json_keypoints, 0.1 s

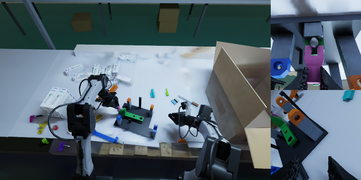R 356 -205 126, 53 72 -46, 48 -69 -54, 37. L 411 134 112, -10 -49 -87, 94 -32 7, 17. Camera -53 -8 872, 62 3 -78, 4 -100 -1
{"right": {"points": [292.6, -291.3, 180.6, 342.0, -185.2, 141.4, 369.5, -224.9, 110.6]}, "left": {"points": [423.5, 192.3, 215.9, 428.9, 127.8, 113.1, 393.8, 139.7, 110.5]}}

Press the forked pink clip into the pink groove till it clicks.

{"right": {"points": [292.7, -291.3, 180.8, 342.2, -185.5, 141.2, 369.4, -224.9, 110.7]}, "left": {"points": [422.8, 192.4, 211.3, 420.3, 129.9, 108.4, 401.3, 136.2, 107.0]}}
